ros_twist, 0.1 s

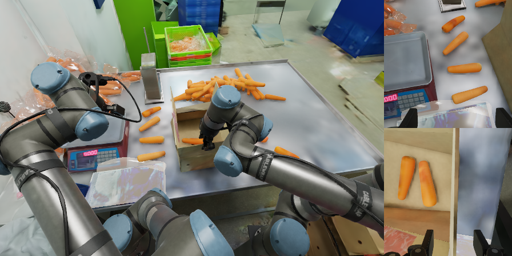R 341 -5 297, 14 18 -97, -96 -21 -18, 49. L 370 365 429, 48 1 -88, 0 -100 -1, 88. Camera -112 24 935, 64 3 -77, 3 -100 -1

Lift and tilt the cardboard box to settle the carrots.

right_twist: {linear: {x: 0.006, y: 0.005, z: -0.060}, angular: {x: 0.00, y: 0.00, z: 0.00}}
right_gripper: {position: 0.048}
left_twist: {linear: {x: 0.000, y: 0.000, z: 0.000}, angular: {x: 0.00, y: 0.00, z: 0.00}}
left_gripper: {position: 0.088}
